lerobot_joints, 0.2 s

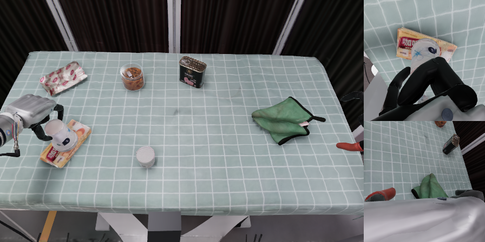R joints 5 -59 3 -97 -86 82 11, 345 -396 237, 42 64 -65, 88 -11 46, 97, tips -19 76 137, -25 158 143, -26 81 86, -46 82 82, -62 81 71. L joints -37 -66 0 -99 51 50 30, 387 345 100, -4 -24 -97, 99 -16 0, 53, tips 8 91 125, 24 135 146, 27 81 88, 40 86 67, 56 85 55. Camera 20 -17 707, 56 0 -83, 3 -100 2
{"right_j1.pos": 5.0, "right_j2.pos": -59.0, "right_j3.pos": 3.2, "right_j4.pos": -96.8, "right_j5.pos": -86.0, "right_j6.pos": 81.8, "right_j7.pos": 10.5, "right_grip.pos": 100, "right_thumb_x.pos": -19.0, "right_thumb_y.pos": 76.1, "right_thumb_z.pos": 136.6, "right_index_x.pos": -24.9, "right_index_y.pos": 158.0, "right_index_z.pos": 142.9, "right_middle_x.pos": -25.6, "right_middle_y.pos": 81.3, "right_middle_z.pos": 86.2, "right_ring_x.pos": -45.7, "right_ring_y.pos": 82.1, "right_ring_z.pos": 82.0, "right_little_x.pos": -61.6, "right_little_y.pos": 81.3, "right_little_z.pos": 70.8, "left_j1.pos": -36.7, "left_j2.pos": -65.6, "left_j3.pos": 0.3, "left_j4.pos": -99.4, "left_j5.pos": 50.8, "left_j6.pos": 50.2, "left_j7.pos": 30.2, "left_grip.pos": 55, "left_thumb_x.pos": 8.4, "left_thumb_y.pos": 91.3, "left_thumb_z.pos": 125.0, "left_index_x.pos": 24.0, "left_index_y.pos": 134.5, "left_index_z.pos": 146.1, "left_middle_x.pos": 26.9, "left_middle_y.pos": 81.1, "left_middle_z.pos": 87.8, "left_ring_x.pos": 39.6, "left_ring_y.pos": 85.5, "left_ring_z.pos": 67.1, "left_little_x.pos": 55.5, "left_little_y.pos": 85.2, "left_little_z.pos": 54.5}

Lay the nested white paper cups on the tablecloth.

{"right_j1.pos": 5.0, "right_j2.pos": -59.0, "right_j3.pos": 3.2, "right_j4.pos": -96.8, "right_j5.pos": -86.0, "right_j6.pos": 81.8, "right_j7.pos": 10.5, "right_grip.pos": 100, "right_thumb_x.pos": -19.1, "right_thumb_y.pos": 76.1, "right_thumb_z.pos": 136.6, "right_index_x.pos": -24.9, "right_index_y.pos": 158.0, "right_index_z.pos": 143.0, "right_middle_x.pos": -25.6, "right_middle_y.pos": 81.3, "right_middle_z.pos": 86.2, "right_ring_x.pos": -45.7, "right_ring_y.pos": 82.1, "right_ring_z.pos": 82.0, "right_little_x.pos": -61.6, "right_little_y.pos": 81.2, "right_little_z.pos": 70.8, "left_j1.pos": -37.3, "left_j2.pos": -63.1, "left_j3.pos": 0.1, "left_j4.pos": -101.8, "left_j5.pos": 50.4, "left_j6.pos": 50.0, "left_j7.pos": 30.2, "left_grip.pos": 51, "left_thumb_x.pos": 8.4, "left_thumb_y.pos": 91.2, "left_thumb_z.pos": 125.2, "left_index_x.pos": 24.0, "left_index_y.pos": 134.7, "left_index_z.pos": 146.1, "left_middle_x.pos": 26.9, "left_middle_y.pos": 81.1, "left_middle_z.pos": 87.8, "left_ring_x.pos": 39.6, "left_ring_y.pos": 85.5, "left_ring_z.pos": 67.1, "left_little_x.pos": 55.5, "left_little_y.pos": 85.2, "left_little_z.pos": 54.5}
